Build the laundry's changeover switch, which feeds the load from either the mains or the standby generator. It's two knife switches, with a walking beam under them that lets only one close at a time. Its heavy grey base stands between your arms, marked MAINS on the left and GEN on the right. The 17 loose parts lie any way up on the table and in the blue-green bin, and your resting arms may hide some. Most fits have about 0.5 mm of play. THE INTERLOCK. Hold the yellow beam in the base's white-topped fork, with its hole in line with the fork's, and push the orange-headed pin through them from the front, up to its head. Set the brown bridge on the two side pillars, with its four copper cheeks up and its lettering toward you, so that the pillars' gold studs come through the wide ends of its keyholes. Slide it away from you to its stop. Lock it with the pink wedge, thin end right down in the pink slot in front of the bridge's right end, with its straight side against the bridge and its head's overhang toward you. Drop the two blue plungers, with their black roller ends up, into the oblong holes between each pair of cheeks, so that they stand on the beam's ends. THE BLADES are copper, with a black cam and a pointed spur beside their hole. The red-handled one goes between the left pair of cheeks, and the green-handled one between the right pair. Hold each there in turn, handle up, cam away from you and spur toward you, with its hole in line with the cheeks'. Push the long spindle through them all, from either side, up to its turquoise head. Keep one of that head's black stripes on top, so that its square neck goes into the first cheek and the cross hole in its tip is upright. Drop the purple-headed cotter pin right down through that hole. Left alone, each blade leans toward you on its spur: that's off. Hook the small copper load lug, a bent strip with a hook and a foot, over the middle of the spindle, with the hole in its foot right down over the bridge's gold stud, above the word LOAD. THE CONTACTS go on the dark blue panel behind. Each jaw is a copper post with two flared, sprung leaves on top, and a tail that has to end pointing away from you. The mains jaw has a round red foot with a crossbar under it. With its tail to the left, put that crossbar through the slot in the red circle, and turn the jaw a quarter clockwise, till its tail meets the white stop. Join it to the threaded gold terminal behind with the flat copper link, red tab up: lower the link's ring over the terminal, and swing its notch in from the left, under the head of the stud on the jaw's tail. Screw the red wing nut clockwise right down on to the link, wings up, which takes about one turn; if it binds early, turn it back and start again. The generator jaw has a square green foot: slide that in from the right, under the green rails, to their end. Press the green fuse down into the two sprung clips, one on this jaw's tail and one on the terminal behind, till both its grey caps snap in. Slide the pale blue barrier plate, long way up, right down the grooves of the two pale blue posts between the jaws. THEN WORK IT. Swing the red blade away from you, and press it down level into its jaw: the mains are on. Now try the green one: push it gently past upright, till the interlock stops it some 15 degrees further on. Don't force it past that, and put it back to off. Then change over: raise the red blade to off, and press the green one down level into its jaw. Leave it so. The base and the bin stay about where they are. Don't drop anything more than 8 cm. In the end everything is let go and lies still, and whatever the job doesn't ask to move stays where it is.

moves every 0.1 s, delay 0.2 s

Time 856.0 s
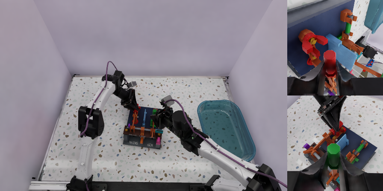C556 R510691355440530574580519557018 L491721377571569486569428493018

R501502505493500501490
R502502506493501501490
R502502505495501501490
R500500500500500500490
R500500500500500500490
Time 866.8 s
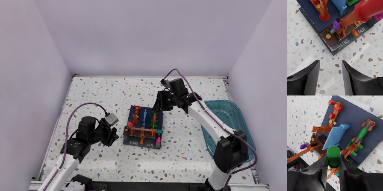C556 R513704370437571533578556528018 L463708340555562556574494434042

R501516500476502507490 L476487531494493510500
R501515500478502507490 L480487530495494508500
R502515499477503507490 L481491531495494507500
R501516499477503507490 L481495529494495507500
R501518498475503507490 L483498528493495505500
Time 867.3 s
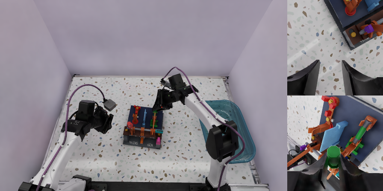C556 R513709372436574520577562518018 L454706350538576552581500442042

R502519498474503507490 L485500527494496504500
R502515497478503506490 L492498517497498501500
R502515496478504506490 L498494511
R502516495477504506490 L503490507503500497500
R501518495474504506490 L505488507504500497500
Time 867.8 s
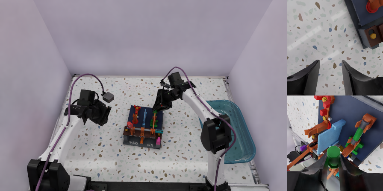C556 R513713373434575509575565509018 L447710357528585545584501446042

R502520494473504507490 L505487508504500496500
R502517494476504507490 L505488508504500496500
R502514493479504506490 L505489508504500496500
R501514494481504505490 L505493505503500496500
R502516495481505504490 L504496503502500497500
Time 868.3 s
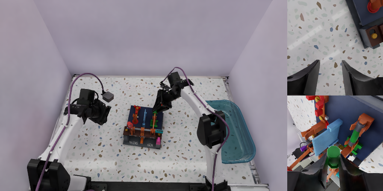C556 R514717373433574499574567500018 L447708358528584547584502446042

R502518495480505504490 L503496503502500497500
R503520496480505504490 L502496503
R503519496481505504490 L501497503
R503517495483505504490 L501498502
R502514495484505504490 L501498501
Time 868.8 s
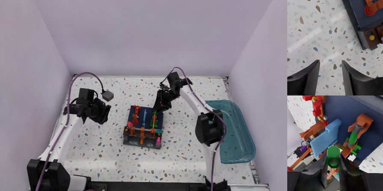C556 R513719374432574495574567496018 L448707359531583547583500445042

R502513495485505503490
R502513495485505503490
R502513495485505503490
R502513495485505503490
R502513495485505503490
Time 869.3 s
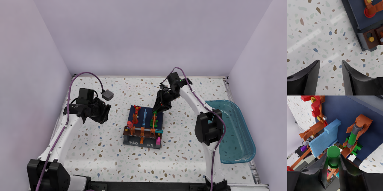C556 R513719374432573494574568495018 L448707359531582548584500446042

R503511495487503502490
R504510494490501501490
R502506494490500502490
R501502493490499503490
R501505492487499503490
R501509492483500504490
R502513492480502504490
R502515491478502505490
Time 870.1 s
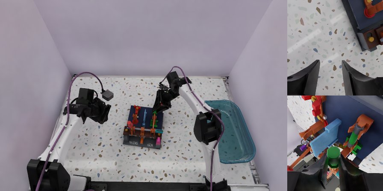C556 R513719374433574492575567497018 L448707359531582548584500446042

R503514491480503505490
R503516492481504504490
R504517493481504504490
R504519493481504504490
R504521494480504504490
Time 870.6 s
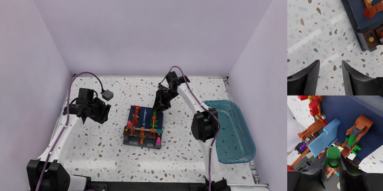C556 R513720374433573487574567495018 L448707359531582548584500446042

R504519494482505504490
R503516494484504503490
R503515494485504503490
R503515494485504503490
R503515494485504503490
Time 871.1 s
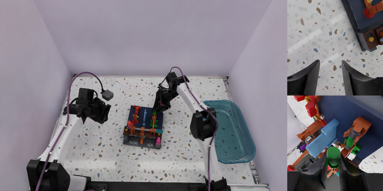C556 R513721373432572484574567491018 L448707359531582548584500446042

R503515494485504503490
R503515494485504503490
R503515494485504503490
R503506495493502501490
R502497496500500500490
R502498496500500500526
R502498496499500500526
R502499495498501501524
R499498479487500502500
R494499466481499503500
R493499460478499503500
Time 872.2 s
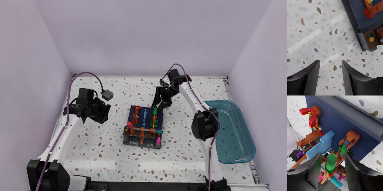C556 R516721383435576499576565503043 L448707359531582548584500446042

R493499460478499503500
R495494461479499504500
R496486465481498504500
R501477471485499503500
R505471476488499503500
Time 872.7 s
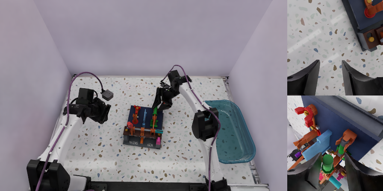C556 R516723379435575493576565499043 L448707359531582548584500446042

R513471484493499500500
R521472490497499497500
R525473486504498492500
R528476480508497488500
R529477472512497484500
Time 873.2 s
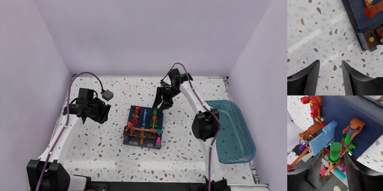C556 R518716378436576494577564501043 L448707359531582548584500446042

R527477471516496484500
R527483473518496483500
R524489473518496483500
R525496473517496482500
R527499473517497482500
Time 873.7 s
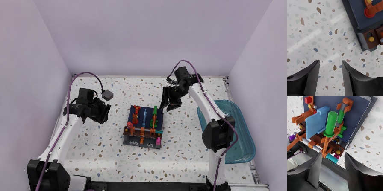C556 R528705369450586512586548516043 L448707359531582548584500446042

R531501473518499481500
R533501473519500482500
R535503473520501482500
R535505476519501483500
R527508484513501486500
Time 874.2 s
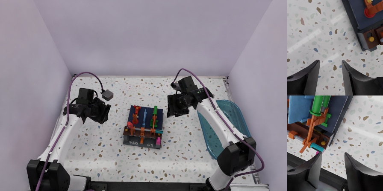C556 R538701357467588535593525527043 L448707359531582548584500446042

R523511488510501488500
R519515489506501489500
R518519485504501490500
R516515485503500491500
R511511490501500493500
